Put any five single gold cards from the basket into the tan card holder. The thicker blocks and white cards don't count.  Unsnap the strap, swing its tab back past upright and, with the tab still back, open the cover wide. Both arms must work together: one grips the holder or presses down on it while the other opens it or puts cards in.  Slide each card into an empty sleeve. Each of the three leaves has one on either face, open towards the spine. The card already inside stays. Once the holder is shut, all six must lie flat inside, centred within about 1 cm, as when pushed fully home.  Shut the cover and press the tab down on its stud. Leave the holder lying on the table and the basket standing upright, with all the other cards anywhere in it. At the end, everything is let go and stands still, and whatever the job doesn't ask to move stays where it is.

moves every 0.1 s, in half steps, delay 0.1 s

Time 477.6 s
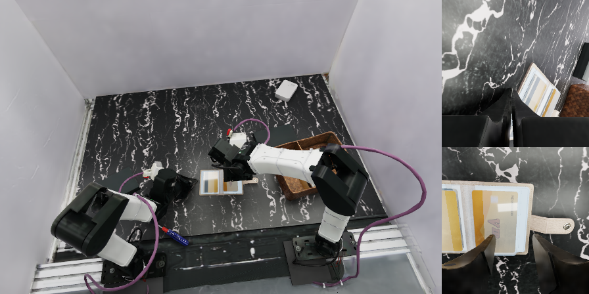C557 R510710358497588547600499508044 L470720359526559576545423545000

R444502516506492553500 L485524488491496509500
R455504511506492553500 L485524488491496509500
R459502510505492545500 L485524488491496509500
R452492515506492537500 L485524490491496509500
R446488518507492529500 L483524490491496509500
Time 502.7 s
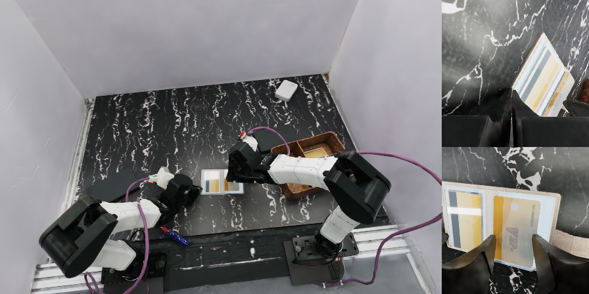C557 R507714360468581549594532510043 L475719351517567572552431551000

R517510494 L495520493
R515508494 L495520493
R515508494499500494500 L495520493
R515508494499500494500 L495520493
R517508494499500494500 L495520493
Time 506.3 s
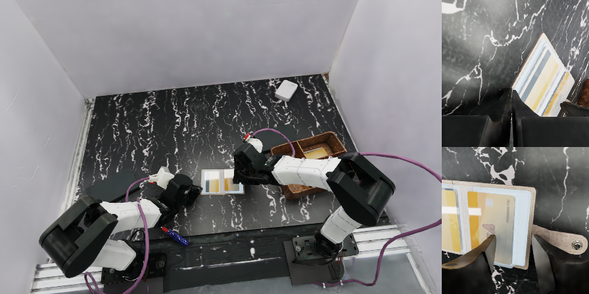C557 R513716359473583549596526509043 L475719351517567572552431551000

R486490502501498506500 L495520493
R488492503501498506500 L495520493
R488494503501498506500 L495518493
R490496501 L495518493
R492498499 L495520493
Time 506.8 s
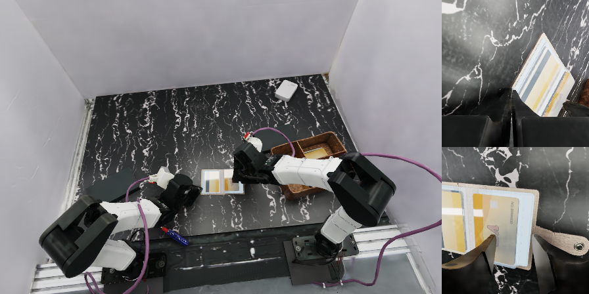C557 R512715360471582550596528509043 L475719351517567572552431551000

R494500497 L495520493
R496502496 L495520493
R498502496 L495520493
R500504496 L495518493
R500504496 L495518493
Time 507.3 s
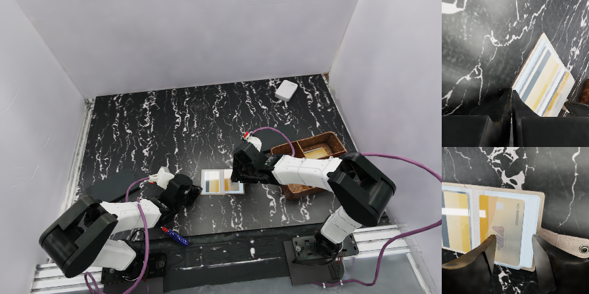C557 R510714360469581550595530510043 L475719351517567572552431551000

R502504496 L497520494
R502504496 L497520494
R502504496 L495520493
R502504498 L494520495
R502504498 L495518493
R500504498 L497518494
R498504498 L497520494
R496504498 L497520494
R494504499 L496518496
R492504501 L494518495
R492506503 L496518496
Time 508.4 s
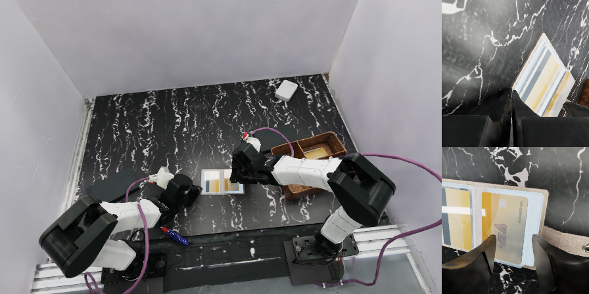C557 R510714359469581549595530511043 L475719351517567572552431551000

R491506505 L497520494
R489506505 L497520494
R491506507 L496520496
R493506509 L496518496
R495504511 L497518494
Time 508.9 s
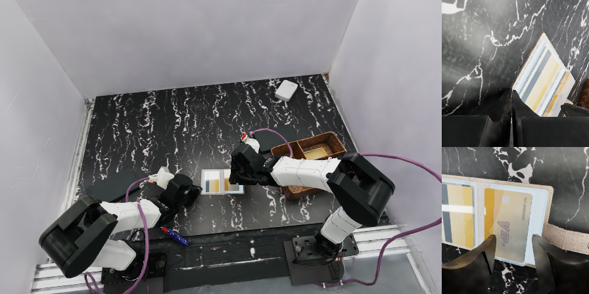C557 R509715358468581549595530512043 L475719351517567572552431551000

R495502511 L497520494
R497502512 L496518496
R501502508 L496518496
R504502504 L496520496
R504502504 L496518496
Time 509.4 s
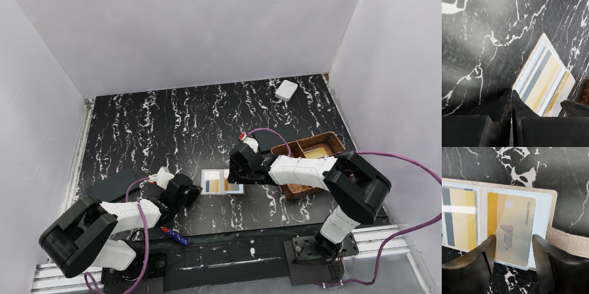C557 R508715359469581549595530511043 L475719351517567572552432551000

R504500502 L497520494
L497520494
L496520496
L496518496
L496518496
R498500500 L496520496
R496500500 L496518496
R492498499 L496518496
R490498501 L496518496
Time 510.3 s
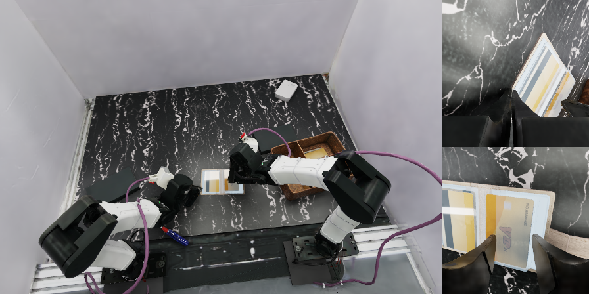C557 R508715360469581550595530510043 L475719351517567572553432551000

R490496499 L497520494
R490494495 L496520496
R491488493 L496520496
R491486493 L497520494
R491482493 L497520494
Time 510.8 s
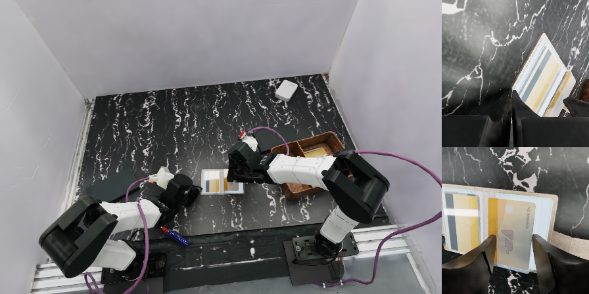C557 R507714361470581550595529510043 L475719351517567572553432551000

R491480493 L496518496
R493484491 L496518496
R497490492 L496520496
R499494490 L496518496
R501498488 L496518496
